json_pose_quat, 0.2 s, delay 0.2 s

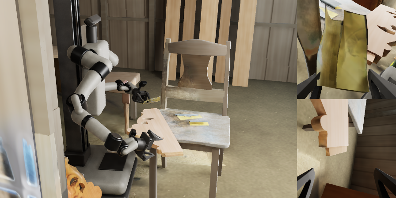R 377 -420 79, 69 60 -40, 42 11 90, 85. L 256 275 40, 64 -71 -28, -69 -70 21, 63. Camera 479 -1818 827, -9 93 -34, 100 10 0
{"right": {"position": [0.377, -0.420, 0.079], "rotation": [0.179, 0.417, 0.725, 0.519], "gripper": 0.085}, "left": {"position": [0.256, 0.275, 0.040], "rotation": [0.302, 0.763, -0.244, 0.516], "gripper": 0.063}}

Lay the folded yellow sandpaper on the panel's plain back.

{"right": {"gripper": 0.086}, "left": {"position": [0.254, 0.241, 0.057], "rotation": [0.316, 0.753, -0.261, 0.514], "gripper": 0.056}}
